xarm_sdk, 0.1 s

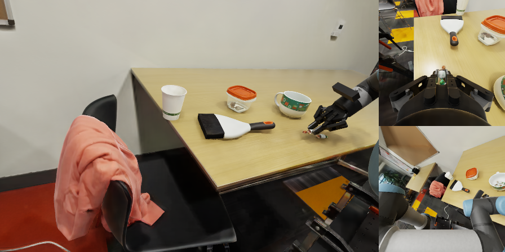R 403 -338 54, 30 59 -75, 89 -46 0, 18. Camera 191 536 421, 60 -61 -51, -63 -76 16
arm.set_servo_cartesian([403.0, -338.4, 54.0, 180.0, -41.3, 62.8])
arm.set_gripper_position(183)

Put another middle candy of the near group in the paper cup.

arm.set_servo_cartesian([403.8, -336.7, 72.1, 180.1, -30.0, 62.8])
arm.set_gripper_position(3)
